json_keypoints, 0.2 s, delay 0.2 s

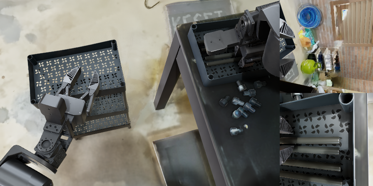R 485 -350 765, 9 -17 -98, 99 8 8, 24. L 473 106 793, 91 -37 -21, -37 -93 0, 42. Camera 147 -4 1467, 35 -4 -94, -12 -99 0
{"right": {"points": [473.9, -329.6, 883.1, 462.7, -351.8, 763.7, 506.3, -348.4, 767.0]}, "left": {"points": [363.9, 150.1, 818.6, 461.2, 77.6, 793.4, 484.3, 134.9, 793.5]}}

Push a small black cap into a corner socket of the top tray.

{"right": {"points": [471.8, -328.1, 923.0, 460.0, -349.9, 803.5, 504.0, -346.7, 806.8]}, "left": {"points": [363.9, 149.9, 818.5, 461.2, 77.3, 793.5, 484.4, 135.0, 793.5]}}
